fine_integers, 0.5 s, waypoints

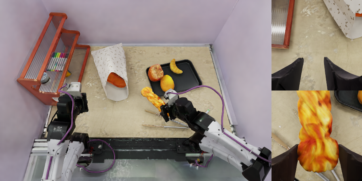R 182 -150 115, 62 46 -64, 59 -81 -1, 68. L 198 298 198, 85 1 -53, 1 -100 0, 41. Camera -155 24 977, 47 -1 -88, -1 -100 0
18176,-14981,11516,-24900,-8045,-11672,6798,19775,29768,19777,-27445,-109,-15173,4110

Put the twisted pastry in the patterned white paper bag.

15211,-9609,10402,-25262,-6722,-12903,2686,19758,29360,20142,-27592,284,-15343,4186
